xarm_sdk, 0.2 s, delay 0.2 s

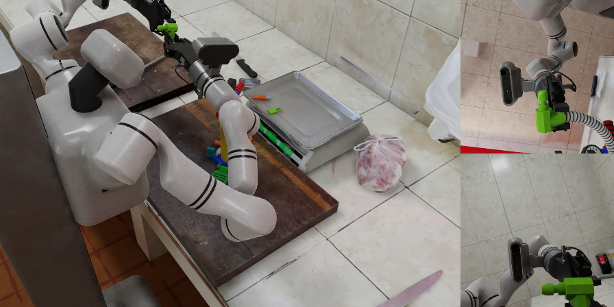R 263 101 420, 7 99 8, 96 -4 -27, 17. L 292 164 416, 7 -99 -13, -20 12 -97, 29. Camera -221 -833 1010, 42 60 -68, 82 -58 0
right.set_servo_cartesian([262.6, 101.5, 420.2, -72.8, -73.8, -20.5])
right.set_gripper_position(237)
left.set_servo_cartesian([291.6, 163.7, 416.1, -97.8, -10.7, -174.3])
left.set_gripper_position(393)

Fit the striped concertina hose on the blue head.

right.set_servo_cartesian([277.2, 63.7, 465.1, -80.7, -81.1, -13.6])
right.set_gripper_position(54)
left.set_servo_cartesian([317.4, 132.5, 440.6, -109.4, -6.0, -172.4])
left.set_gripper_position(402)
